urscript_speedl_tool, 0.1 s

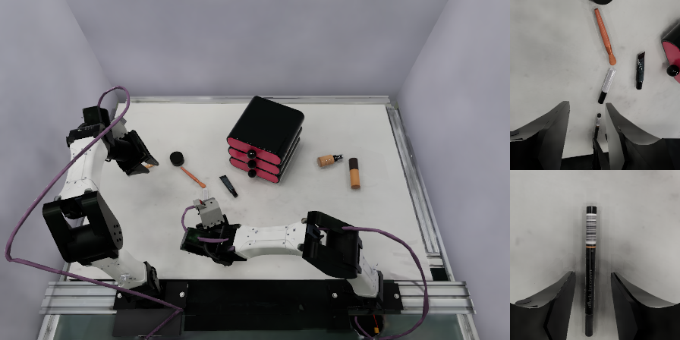R -117 927 305, -22 77 59, 93 -2 37, 33. L -324 801 499, 27 87 42, 79 -45 41, 38. Camera 965, 0 86 51, 100 0 0

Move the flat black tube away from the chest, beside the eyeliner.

speedl(in_tool([0.099, 0.068, 0.072, 0.05, -0.08, -0.14]), a=5) # right
rq_move(158) # right
speedl(in_tool([0.000, 0.000, 0.000, 0.00, 0.00, 0.00]), a=5) # left
rq_move(145) # left
